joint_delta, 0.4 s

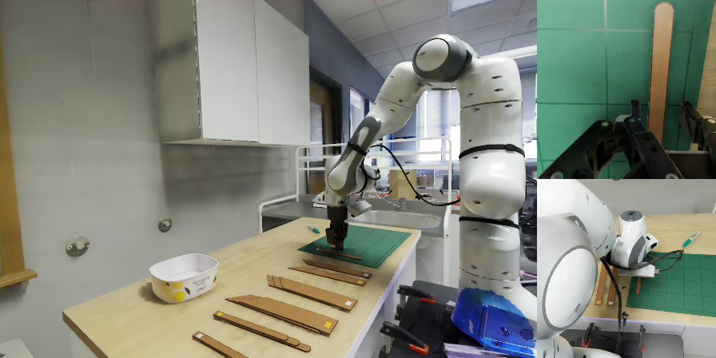R joints 0 1 -15 -150 0 151 -12, 421 -111 24, 0 1 -100, 6 100 1, 39. Camera 49 797 362, 60 -80 -7, -80 -60 -4

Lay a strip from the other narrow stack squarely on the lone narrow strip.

R514410522499464413566500
